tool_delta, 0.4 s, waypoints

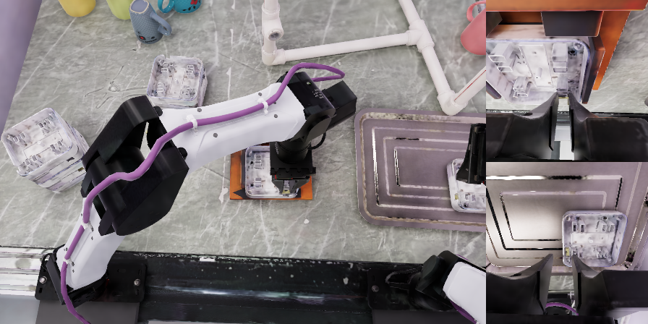R 407 625 198, 3 93 38, 100 -1 -7, 30. L 70 668 191, -1 100 -4, 100 1 -1, 16. Camera 706, -2 94 34, 100 2 0

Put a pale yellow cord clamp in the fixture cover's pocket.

R500500500500500500500 L499500500500500500495
